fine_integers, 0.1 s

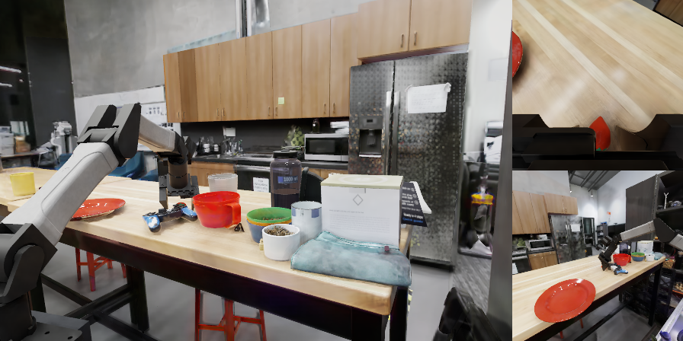R 591 81 14, 51 34 -79, 53 -85 -2, 73. Camera -252 -437 279, 95 28 -15, 28 -96 -4
59064,8068,1358,-26954,-7696,-9034,7309

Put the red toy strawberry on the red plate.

59554,7943,1454,-26966,-7574,-9162,7387
